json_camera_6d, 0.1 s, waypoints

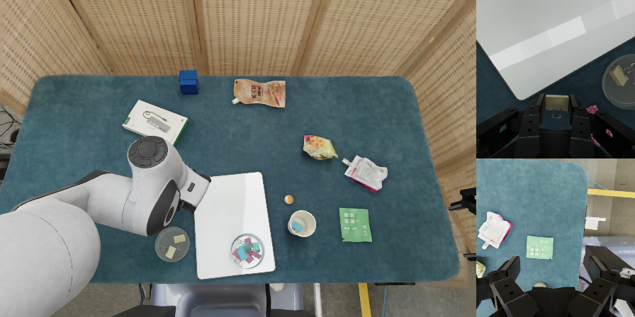R 449 146 563, -3 36 93, 5 93 -36, 85. L -150 109 798, 3 37 93, -44 84 -32, 28. Camera 869, 2 -36 -93
{"right": {"position": [0.449, 0.146, 0.563], "rotation": [0.998, -0.035, 0.045, 0.049, 0.932, -0.359], "gripper": 0.085}, "left": {"position": [-0.150, 0.109, 0.798], "rotation": [0.897, 0.402, -0.186, -0.442, 0.837, -0.323], "gripper": 0.028}}

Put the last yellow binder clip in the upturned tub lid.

{"right": {"position": [0.450, 0.146, 0.564], "rotation": [0.998, -0.038, 0.042, 0.050, 0.932, -0.358], "gripper": 0.085}, "left": {"position": [-0.184, 0.149, 0.770], "rotation": [0.555, 0.745, -0.370, -0.831, 0.513, -0.215], "gripper": 0.000}}
